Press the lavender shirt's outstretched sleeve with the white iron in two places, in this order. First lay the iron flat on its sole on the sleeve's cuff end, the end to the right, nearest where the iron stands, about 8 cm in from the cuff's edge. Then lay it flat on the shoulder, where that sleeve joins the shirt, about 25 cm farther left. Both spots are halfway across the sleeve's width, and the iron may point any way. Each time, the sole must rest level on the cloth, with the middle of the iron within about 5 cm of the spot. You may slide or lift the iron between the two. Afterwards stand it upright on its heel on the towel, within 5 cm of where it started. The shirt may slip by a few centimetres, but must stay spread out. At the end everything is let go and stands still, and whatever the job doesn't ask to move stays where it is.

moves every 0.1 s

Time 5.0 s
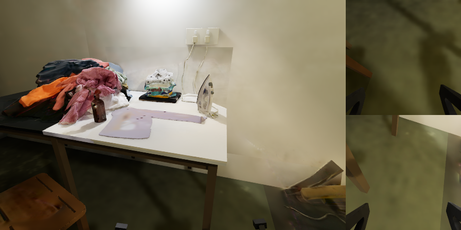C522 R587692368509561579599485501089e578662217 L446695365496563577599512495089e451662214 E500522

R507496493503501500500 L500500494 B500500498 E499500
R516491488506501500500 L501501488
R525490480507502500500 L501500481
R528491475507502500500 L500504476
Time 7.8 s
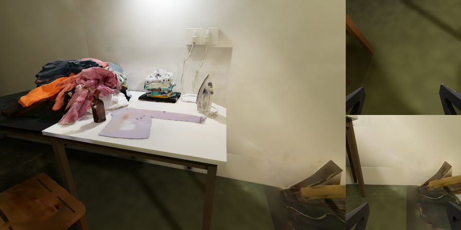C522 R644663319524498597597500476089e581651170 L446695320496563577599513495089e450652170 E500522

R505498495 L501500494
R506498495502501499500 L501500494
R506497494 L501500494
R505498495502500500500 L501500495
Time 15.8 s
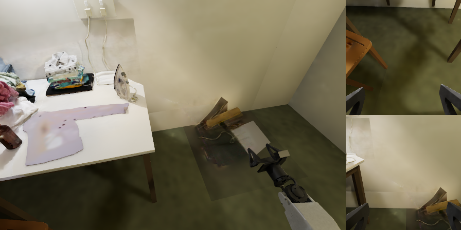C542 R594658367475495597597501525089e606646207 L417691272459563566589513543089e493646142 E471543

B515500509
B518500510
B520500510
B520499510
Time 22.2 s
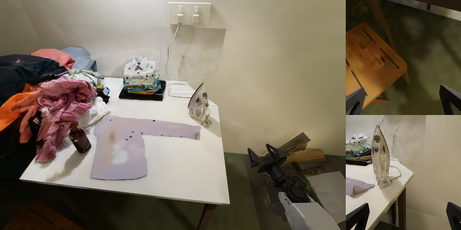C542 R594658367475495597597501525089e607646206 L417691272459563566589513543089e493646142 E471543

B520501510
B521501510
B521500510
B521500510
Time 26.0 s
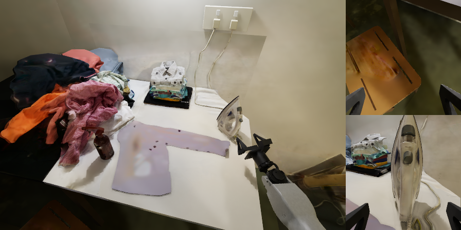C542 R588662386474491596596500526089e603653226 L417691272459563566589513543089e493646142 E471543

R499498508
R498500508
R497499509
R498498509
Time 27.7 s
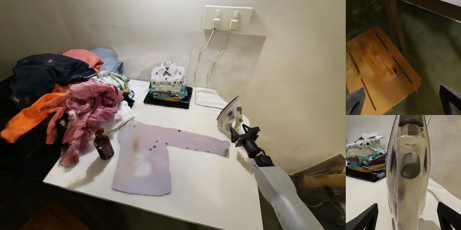C542 R583664405473490596596501527068e599655245 L417691272459563566589513543089e493646142 E471543

R498497511
R499497508
R500498507500500499492
R499499507500500499492
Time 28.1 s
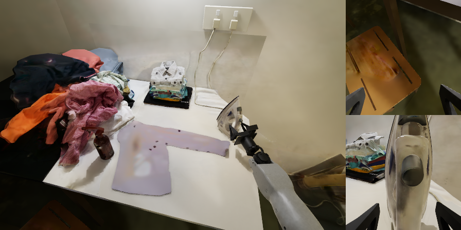C542 R582664408473490596596500527062e598655248 L417691272459563566589513543089e493646142 E471543

R499498508
R499497509
R499498506
R500498503
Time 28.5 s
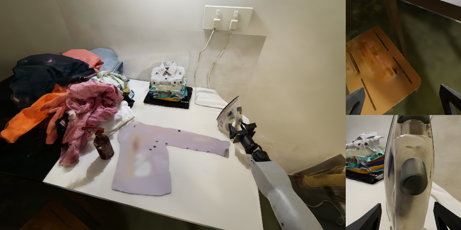C542 R581664410473490596596500527060e598654250 L417691272459563566589513543089e493646142 E471543

R501498501
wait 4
R499499504500500500486
R498499509500500500486
R498497510500500500484
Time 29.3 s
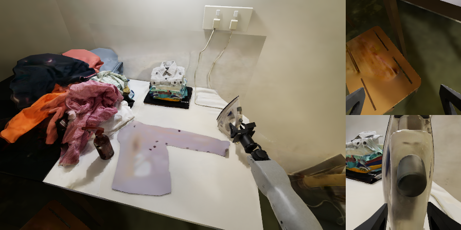C542 R581664412473491596596500527043e598654252 L417691272459563566589513543089e493646142 E471543

R498495509500500500491
R499497504500500500460
R499500501500500500464
R500500500500500500477
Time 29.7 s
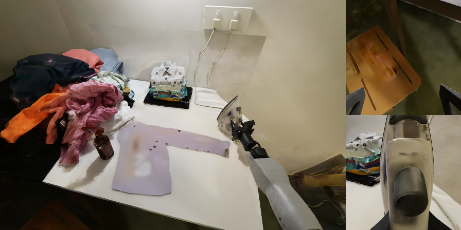C542 R581663414473490596596500527024e597654254 L417691272459563566589513543089e493646142 E471543

R500500500500500500477
R500501500500500500477
hold
hold
R500494500
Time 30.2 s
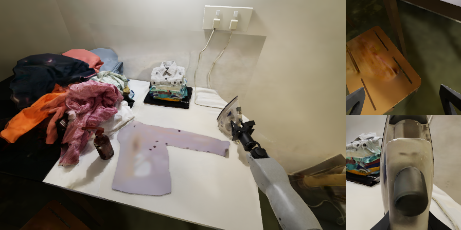C542 R581663414473490596596500527024e597654254 L417691272459563566589513543089e493646142 E471543

R500488500
R500478500
R499467500
R500459500503500500490
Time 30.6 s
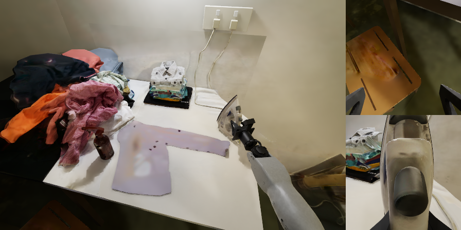C542 R580662413473497596596501527024e598654252 L417691272459563566589513543089e493646142 E471543

R500451502505500501490
R500454503508500501490
R501458504510500501490
R501465504509500501490
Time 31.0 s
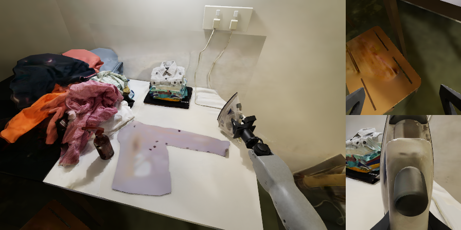C542 R580659413473499596596501527024e599654251 L417691272459563566589513543089e493646142 E471543

R501468504508500501490
R501468504508500501490
R501472504507500501490
R500482503504500501490
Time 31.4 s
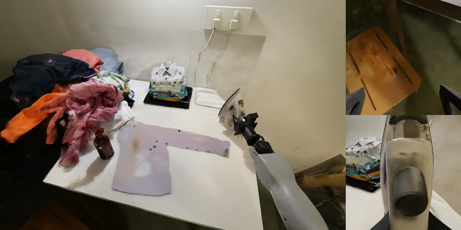C542 R581652414474493596596500526024e599654252 L417691272459563566589513543089e493646142 E471543

R499492501
hold
hold
hold
R498500498497496499490
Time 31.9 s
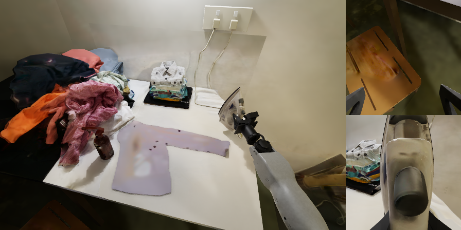C542 R581651414474492596596500527024e599654253 L417691272459563566589513543089e493646142 E471543

R496499497493493498490
R495497497490489496490
R495494497489488495490
R495493497488487494490
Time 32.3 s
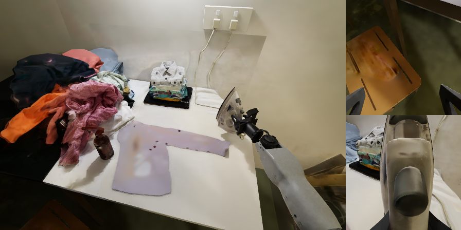C542 R578651412459508591591501541024e609651254 L417691272459563566589513543089e493646142 E471543

R495494497488488493490
R494495497489487492490
R495496496489487492490
R496496496488488492490
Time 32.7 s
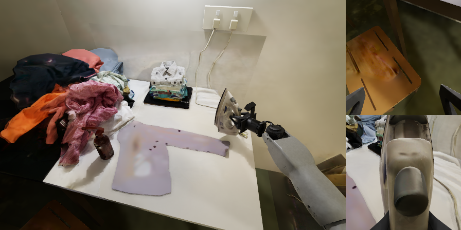C542 R574651410444527578582501558024e621645260 L417691272459563566589513543089e493646142 E471543

R498495497489488492490
R497495498489488491490
R498496498489488491490
R500497499490488490490
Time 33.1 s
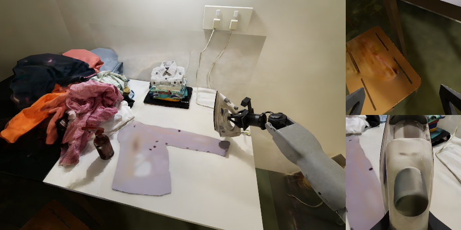C542 R571650407436543564571501571024e630637267 L417691272459563566589513543089e493646142 E471543

R501496500490488489490
R501496500490489488490
R502495501491489488490
R503495502492490488490
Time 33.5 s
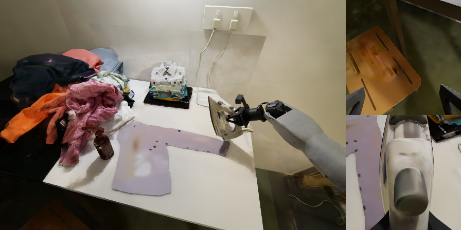C542 R568651405433560544555501583024e640626278 L417691272459563566589513543089e493646142 E471543

R504495502492490488490
R504495502493490487490
R504494503493490487490
R504493504494491486490
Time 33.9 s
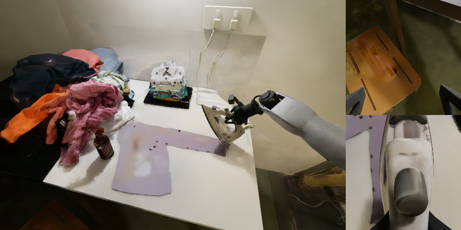C542 R565652401439576522535501594025e645612291 L417691272459563566589513543089e493646142 E471543

R505492506495492486490
R505491507496492486490
R505491507496492487490
R504491507497492486490
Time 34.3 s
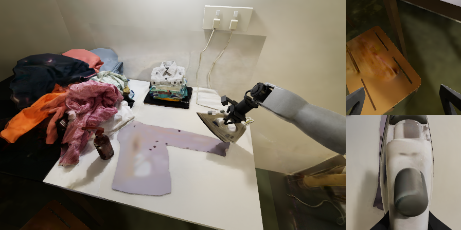C542 R563652399451587508518501598024e644603301 L417691272459563566589513543089e493646142 E471543

R503491506498491486490
R502493506499491485490
R501494506499491485490
R500497507500491484490
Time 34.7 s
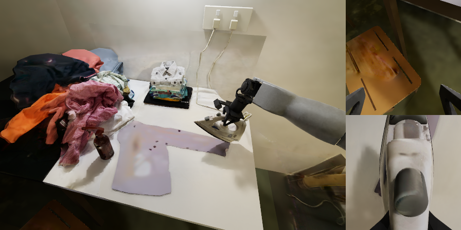C542 R562653398468595499499501600025e640599309 L417691272459563566589513543089e493646142 E471543

R499499507500491485490
R497503507501492485490
R495505506502493487490
R495507504503493488490
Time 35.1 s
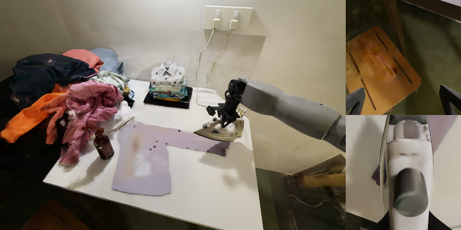C542 R560657397489599496479501598025e634598315 L417691272459563566589513543089e493646142 E471543

R496509503503493487490
R497512503504493487490e488496511
R495513504505493488490e488496511
R496516505505494489490
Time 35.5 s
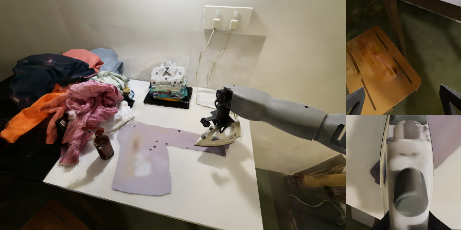C542 R558663395505600499463503593025e630598318 L417691272459563566589513543089e493646142 E471543

R498518508506496491490
R500516507504500494490
R502516504502503497490
R504514506502505498490
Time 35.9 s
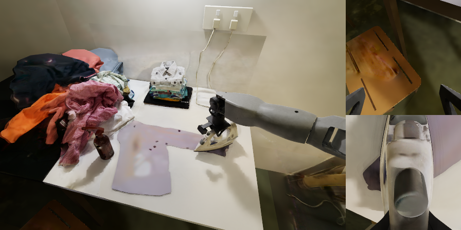C542 R556670395513599504455502589025e627600319 L417691272459563566589513543089e493646142 E471543

R506514508503505498490
R507513506502505497490e497499502
R506511504502505498490e498497503
R505505506502506499490
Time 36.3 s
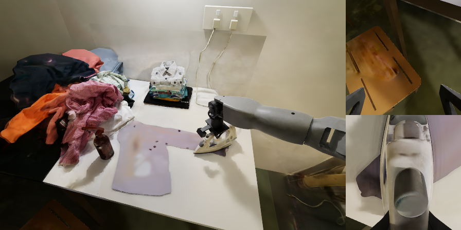C542 R556674395514599505454502589025e626600319 L417691272459563566589513543089e493646142 E471543

R507506506501506499490
R508510505501506498490
R507511504502505498490
R508512505502506498490
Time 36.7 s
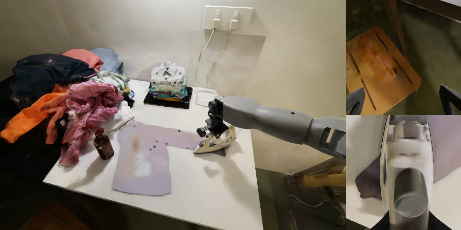C542 R556675395513599505454502589025e626600319 L417691272459563566589513543089e493646142 E471543

R509511505502506498490
R509510505502505497490
R509510505502505497490
R509510504502505497490
R509509505502506498490
R509509505502506498490
